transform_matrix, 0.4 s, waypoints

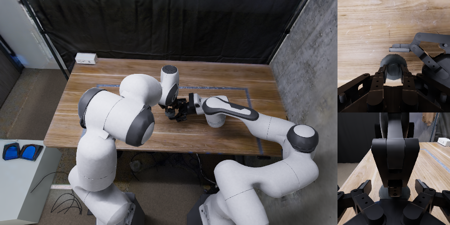R 502 -4 107, 1 94 -33, 100 -1 -1, 85. L 505 -3 119, 0 -3 -100, -2 -100 3, 25. Camera -157 15 1114, 54 -1 -84, 2 -100 2
right matrix: 0.011 1.000 0.006 0.502 0.333 -0.010 0.943 -0.004 0.943 -0.008 -0.333 0.107; gripper: 0.085
left matrix: 1.000 -0.017 0.002 0.505 -0.017 -0.999 -0.031 -0.003 0.002 0.031 -1.000 0.119; gripper: 0.025

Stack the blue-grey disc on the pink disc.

right matrix: 0.002 1.000 -0.001 0.504 0.376 0.000 0.927 -0.004 0.927 -0.002 -0.376 0.101
left matrix: 1.000 -0.001 -0.001 0.504 -0.001 -1.000 -0.002 -0.001 -0.001 0.002 -1.000 0.122; gripper: 0.000
